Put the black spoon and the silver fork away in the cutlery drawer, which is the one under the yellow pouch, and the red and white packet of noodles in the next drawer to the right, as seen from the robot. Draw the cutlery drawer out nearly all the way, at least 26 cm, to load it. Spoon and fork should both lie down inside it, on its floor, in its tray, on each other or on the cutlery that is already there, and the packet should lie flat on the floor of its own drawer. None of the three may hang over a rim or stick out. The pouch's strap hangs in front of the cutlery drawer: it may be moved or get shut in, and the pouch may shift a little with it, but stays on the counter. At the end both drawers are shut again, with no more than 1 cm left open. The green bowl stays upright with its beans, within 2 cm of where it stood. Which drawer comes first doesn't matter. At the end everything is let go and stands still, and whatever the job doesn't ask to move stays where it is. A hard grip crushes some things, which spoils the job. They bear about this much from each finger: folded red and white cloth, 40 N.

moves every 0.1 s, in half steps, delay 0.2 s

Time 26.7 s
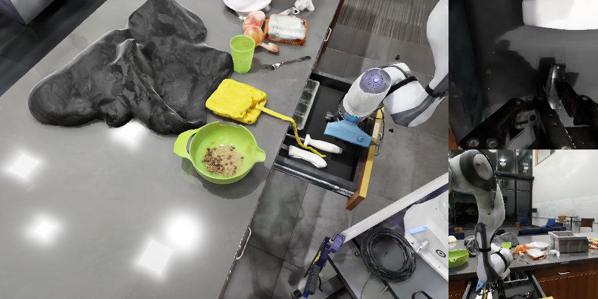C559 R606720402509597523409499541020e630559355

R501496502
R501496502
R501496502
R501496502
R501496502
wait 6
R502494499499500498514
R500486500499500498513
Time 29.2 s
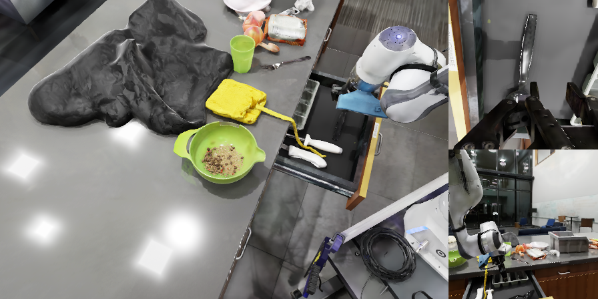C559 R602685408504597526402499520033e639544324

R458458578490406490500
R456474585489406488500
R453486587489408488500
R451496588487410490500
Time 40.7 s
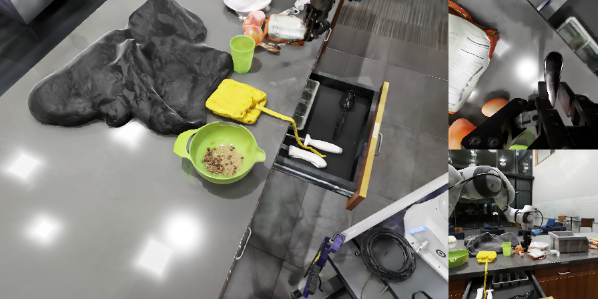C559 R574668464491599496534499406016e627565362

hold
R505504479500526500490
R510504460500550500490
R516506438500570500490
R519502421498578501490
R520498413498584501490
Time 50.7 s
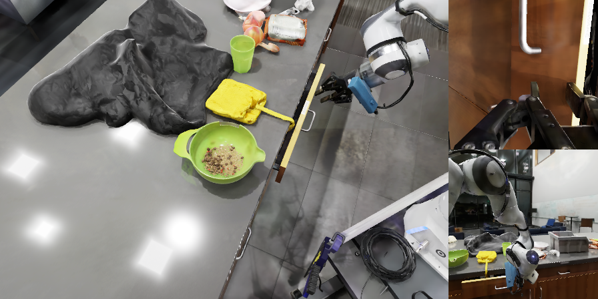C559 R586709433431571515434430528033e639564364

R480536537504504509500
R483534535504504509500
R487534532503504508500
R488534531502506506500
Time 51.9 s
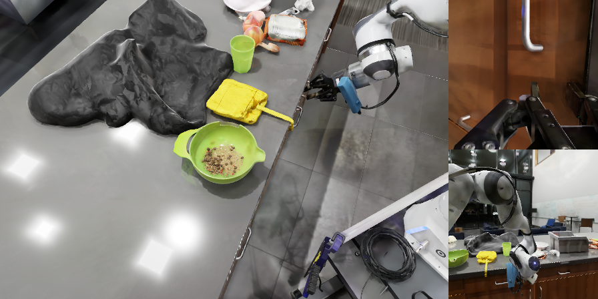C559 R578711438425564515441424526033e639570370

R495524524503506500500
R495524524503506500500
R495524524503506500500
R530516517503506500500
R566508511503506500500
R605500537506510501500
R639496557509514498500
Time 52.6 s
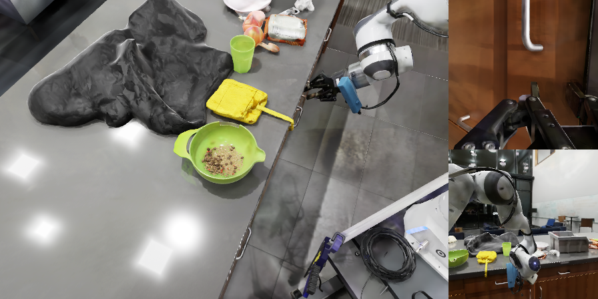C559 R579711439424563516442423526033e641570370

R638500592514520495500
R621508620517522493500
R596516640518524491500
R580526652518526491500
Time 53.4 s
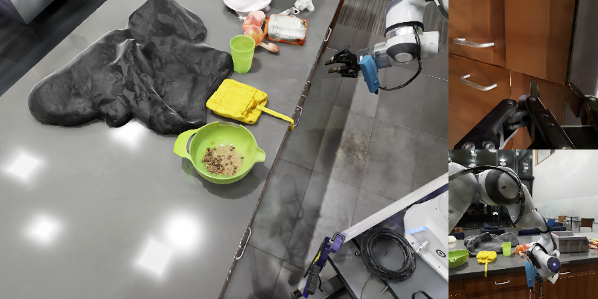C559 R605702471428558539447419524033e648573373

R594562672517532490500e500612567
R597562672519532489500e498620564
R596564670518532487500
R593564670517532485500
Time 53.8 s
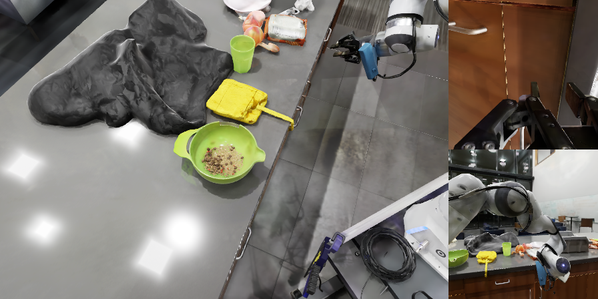C559 R615701494434554553450417522033e650583380

R580566652514530485500
R573566635510528487500
R556568593504524489500
R543566558501518492500
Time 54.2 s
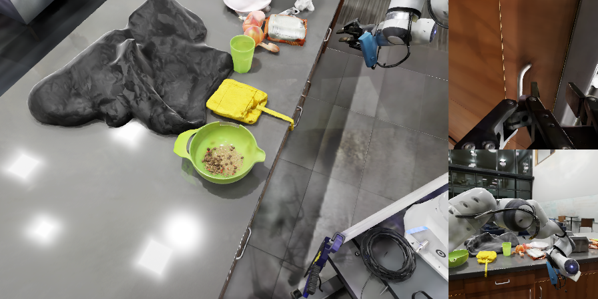C559 R624701515442550564450416520033e650594385

R535564531498514491500
R532558516497514492500
R533556511494514492500
R532554506494512492500
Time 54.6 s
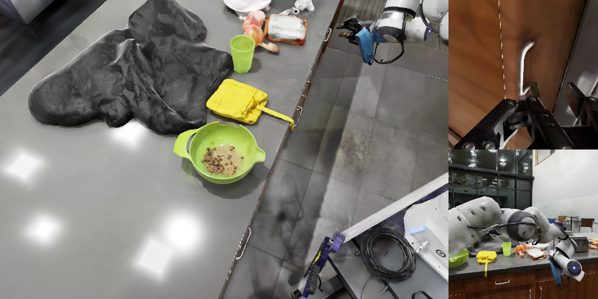C559 R625703521443548567450415519033e649602388

R527550503495510494500
R518538501496506495500
R511522502
R506506501
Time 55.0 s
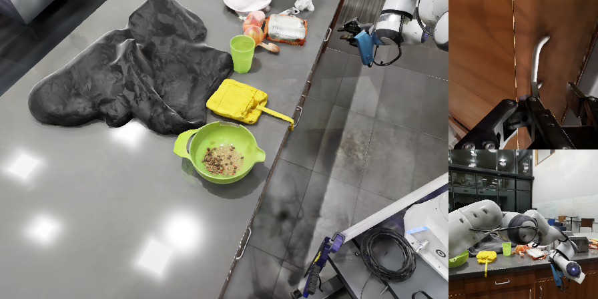C559 R629709522448551568449417523033e648605389

R501494502
R500490500
R499492498
R498496494
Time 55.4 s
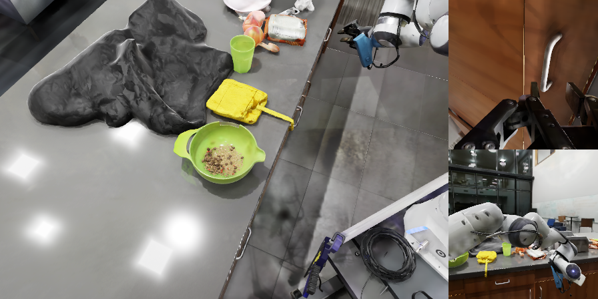C559 R629710523449552569448418523033e648607389

R498498494
R500498493
R500498493
R500498493
R500498493
R500498493
R500498493
R499496496
R500496497
hold
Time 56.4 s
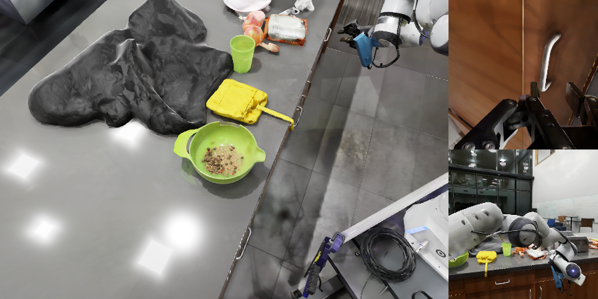C559 R629710522449552569448418524033e648607389

hold
hold
hold
hold
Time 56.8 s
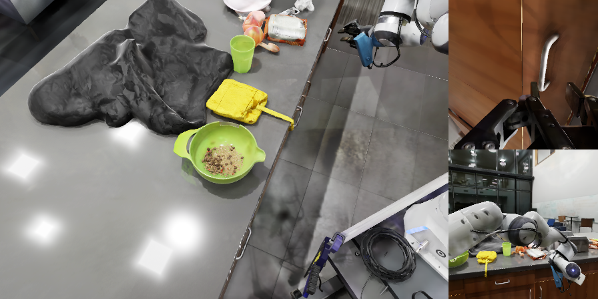C559 R629709522449552568448418524033e648606389

R484516519
R469530538
R456544555
R450556567
R457560566
R465558563
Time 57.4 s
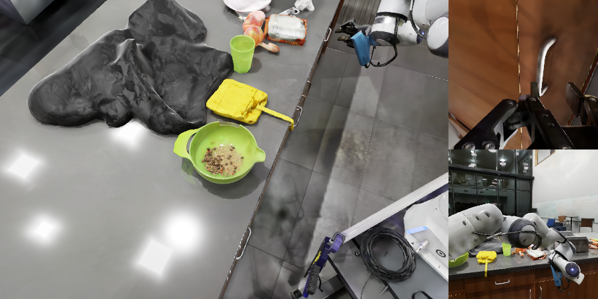C559 R625711525448552567449418524033e646611390

R474548556
R481540551506502498500
R490528540506502498500
R495520531506502498500
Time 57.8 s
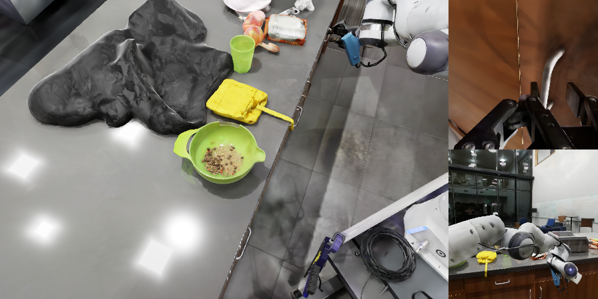C559 R620717531448553567449418525033e642623391

R499514523
R501512519
R501512514
R500512513
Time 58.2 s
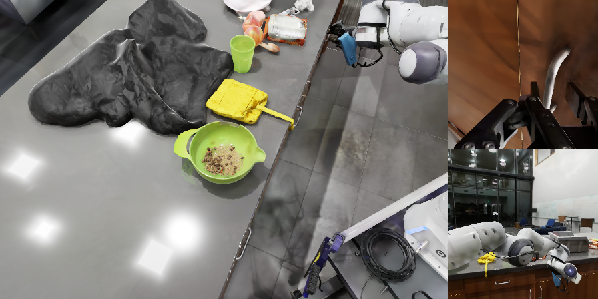C559 R619718533448552568449418524033e641629391

R498510511
R497500512
R498490514
R500482513
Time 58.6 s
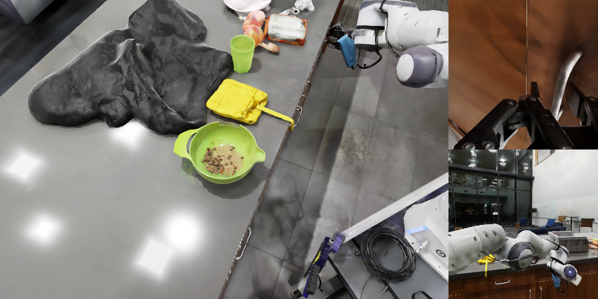C559 R619722533449553568448418525033e641632390

R502484509
R502490503
hold
R502502496
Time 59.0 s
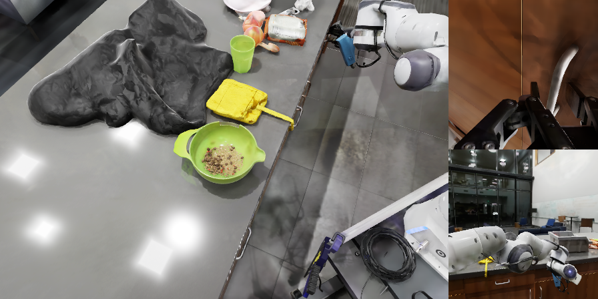C559 R619719535449551569448418523033e641634390

R502502496
R502502496
R500502497
R502502496
R500502497
R500502497
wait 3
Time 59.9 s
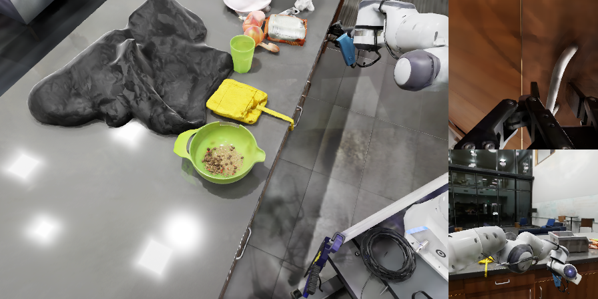C559 R619720535449552569448418523033e641634390

hold
R500498497500500500468
R500498497500500500468
R500498500500500500471
R500496500500500500480
R500494500500500500488
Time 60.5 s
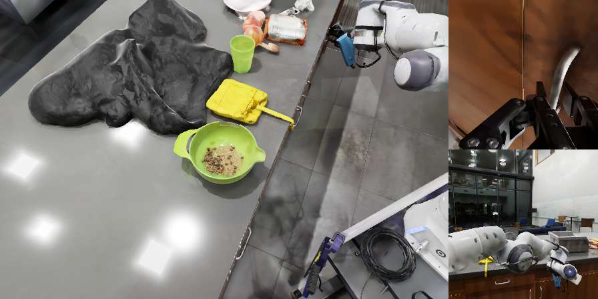C559 R619720534449552569448418524012e641634390

R500496500500500500490
R500496500500500500490
R500496500500500500490
R500496500
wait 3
R517496493
R532496486
R566496471
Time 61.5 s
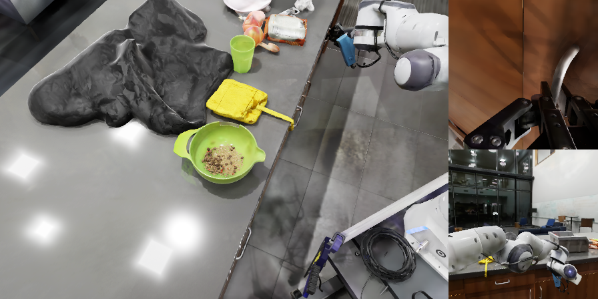C559 R619720534449552569448418524010e641632390

R594496458
R626496445
R652496433
R666496425
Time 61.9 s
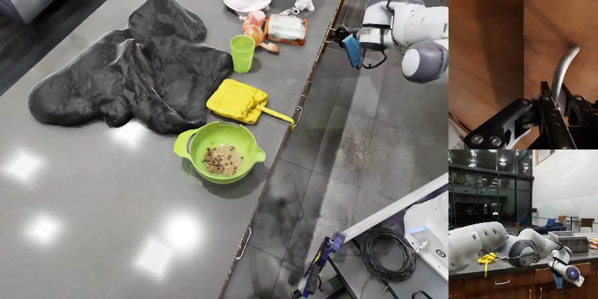C559 R628720530449553568448418524010e646625391

R673496422
R673496422
R670496424
R664496426
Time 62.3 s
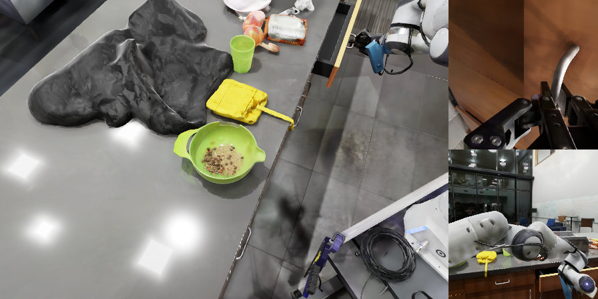C559 R651720520449553568448418524010e657615390

R658496428
R654496429
R652496430
R645496433
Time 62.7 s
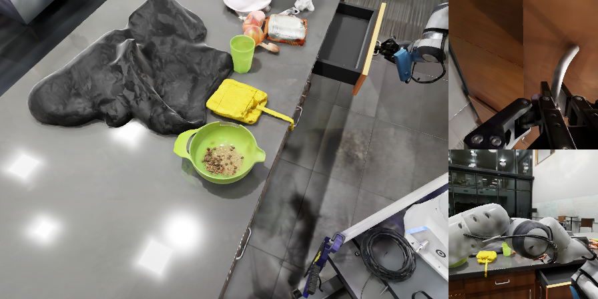C559 R676720509449553568448418525010e669609386

R638496435
R618496445
R597496453
R569496466
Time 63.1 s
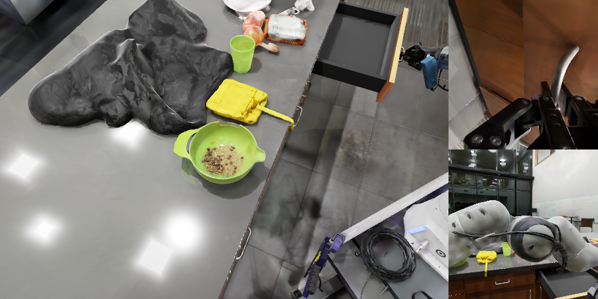C559 R698720500450553569448418525010e678607383

R547496476504494502490
R519496489504492502490
R499496496504492502490
R488496501504490505490
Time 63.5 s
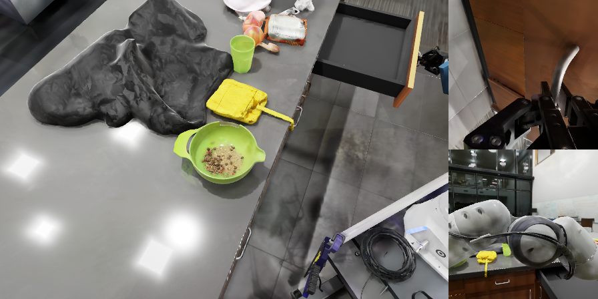C559 R710720494452554570448419527010e683607381

R484496502504490505490
R484496502504490505490
R484496502504490505490
R484496502504490505490
R484496502504490505490
R489492496504490505522
R494486489504490505522
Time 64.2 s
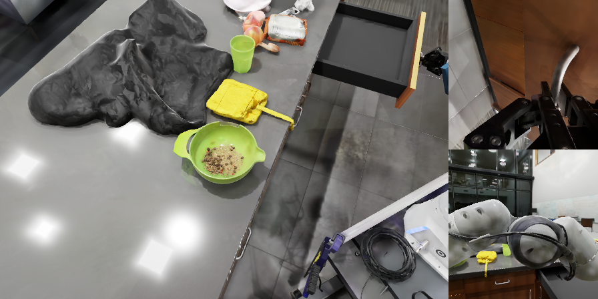C559 R710720494452554570448419527010e683607381

R503472478504490505521
R519460471504494502513
R518424477500492500500
R512392486499488498500
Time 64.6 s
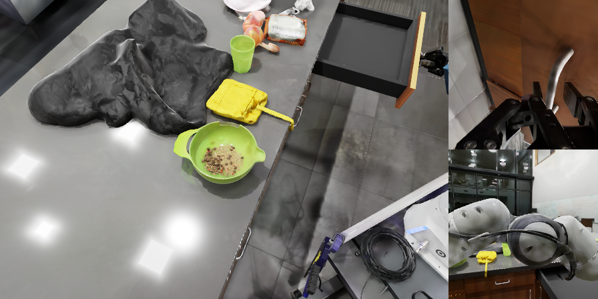C559 R711718492450553569449418525032e684604380

R496358498496486498500
R482340506492484499500
R439352508489482498500
R400374506488482497500
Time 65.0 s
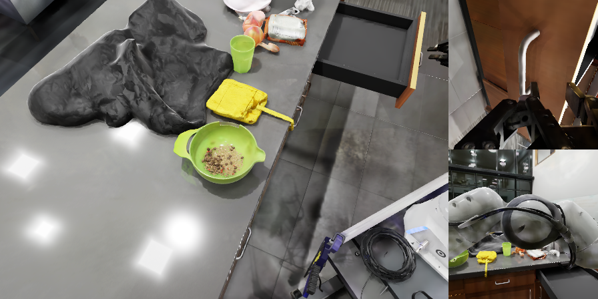C559 R713700491447554565446419523033e682594377

R360416506486482495500
R338450506486482495500
R332472505486484495500
R336482507487488492500
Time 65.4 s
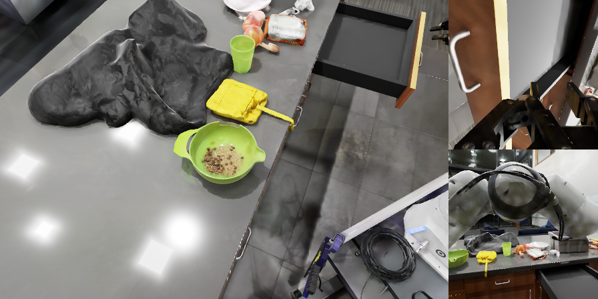C559 R697682492442557557443421522033e674581374

R342480508488488491500
R343476509490488493500
R344470511490488493500
R345470512491488494500
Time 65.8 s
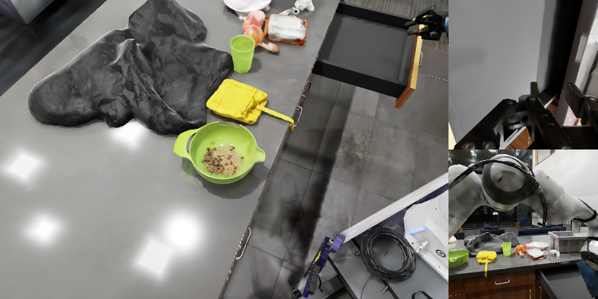C559 R671679493439562549440423522033e663574372

R346470514492490493500
R346470517492490493500
R346470517491488492500
R345470520490488493500
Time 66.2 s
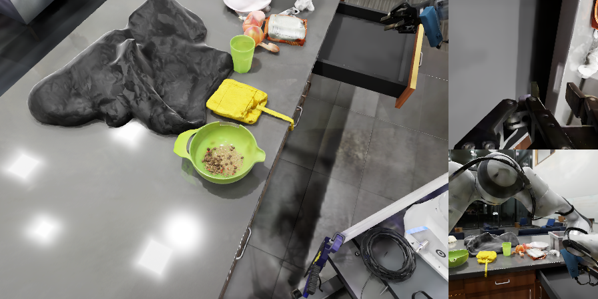C559 R646674494437566542437426521033e653570370

R345470522491488494500
R344470528492490493500
R345470532494490495500
R343472536494490495500
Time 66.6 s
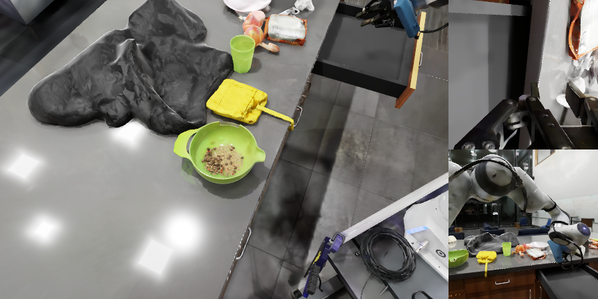C559 R622670493436569533433429521033e645568369

R341474540494488495500
R340480546494488495500
R339490554494488495500
R335500560492488496500
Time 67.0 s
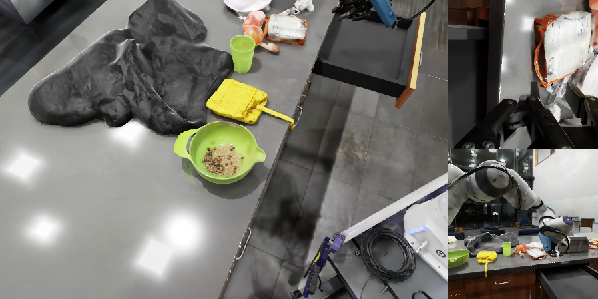C559 R598664493436572525430431519033e637569369

R333510566492488496500
R329516569490488497500
R345520567492488496500
R363522564493488498500
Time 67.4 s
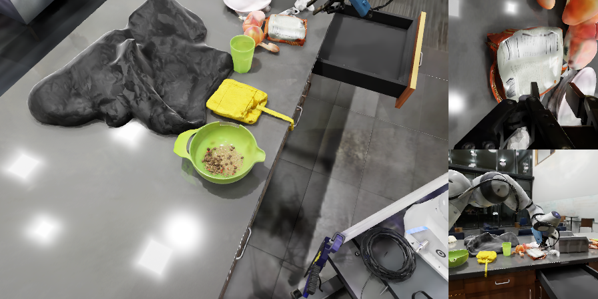C559 R574661497436575519427434518033e629575372

R409522555494492499500
R449522545497494500500
R476520535
R487514527
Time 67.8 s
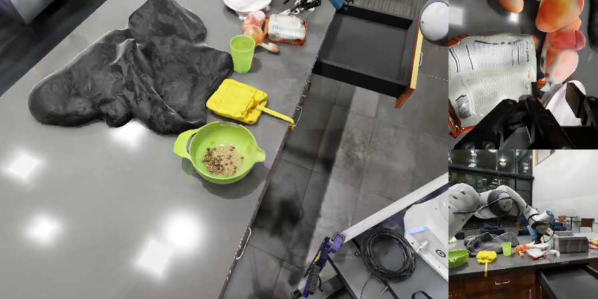C559 R558662501437576514426435517033e624585377

R488510521
R487510517
R489506518
R487498520
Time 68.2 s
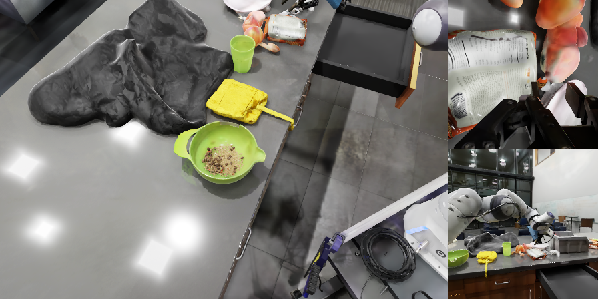C559 R559664502437577513426436518033e623589379

R488484521
R489472518507498502500
R492470513
R498478507
